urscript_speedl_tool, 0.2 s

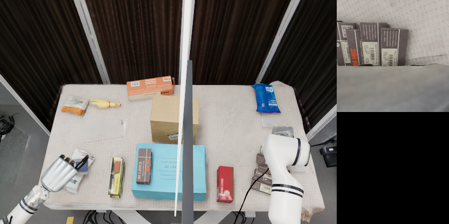R 451 1141 463, -8 96 -25, 28 26 92, 67, tips -21 80 131, -34 135 145, -31 76 88, -43 78 70, -59 76 60. L -334 994 344, 35 76 55, 68 -61 41, 87, tips 2 72 139, 15 145 149, 19 75 87, 34 77 76, 49 78 63. Camera 1200, -1 87 49, 100 1 0

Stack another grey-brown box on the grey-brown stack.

speedl(in_tool([-0.001, 0.002, 0.013, 0.00, 0.00, 0.00]), a=5) # right
rq_move(80) # right
set_thumb([0.000, 0.000, 0.000]) # right
set_index([0.000, 0.000, 0.000]) # right
set_middle([0.000, 0.000, 0.000]) # right
set_ring([0.000, 0.000, 0.000]) # right
set_little([0.000, 0.000, 0.000]) # right
speedl(in_tool([0.000, 0.000, 0.000, 0.00, 0.00, 0.00]), a=5) # left
rq_move(35) # left
set_thumb([0.000, 0.000, 0.000]) # left
set_index([0.000, 0.000, 0.000]) # left
set_middle([0.000, 0.000, 0.000]) # left
set_ring([0.000, 0.000, 0.000]) # left
set_little([0.000, 0.000, 0.000]) # left
